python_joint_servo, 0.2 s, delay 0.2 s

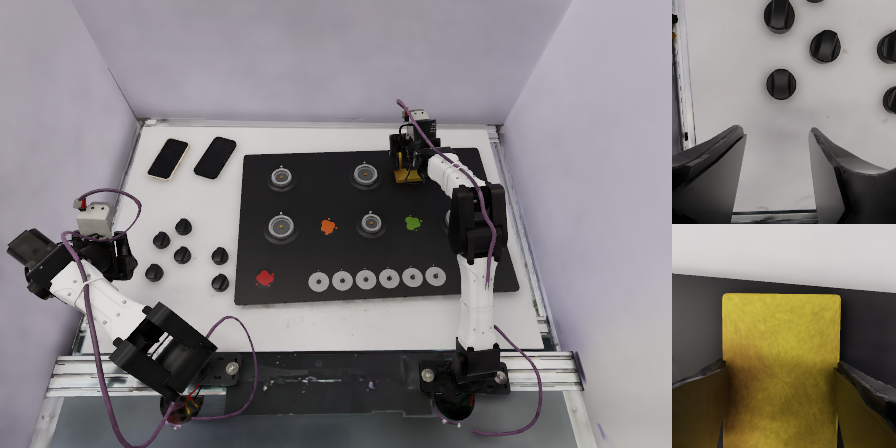R joints 9 137 106 -13 0 0, 597 -204 50, 72 12 -69, 16 -99 0, 69. L joints 59 63 52 -52 38 48, 192 462 172, 71 -1 -71, 1 -100 2, 46. Camera -166 5 992, 50 -1 -87, 3 -100 2
right.servo_j([0.163, 2.383, 1.853, -0.232, 0.004, 0.001])
right.gripper.move(0.069)
left.servo_j([1.032, 1.105, 0.915, -0.905, 0.658, 0.843])
left.gripper.move(0.046)

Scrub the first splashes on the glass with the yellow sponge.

right.servo_j([0.167, 2.327, 1.710, -0.182, 0.001, 0.001])
right.gripper.move(0.030)
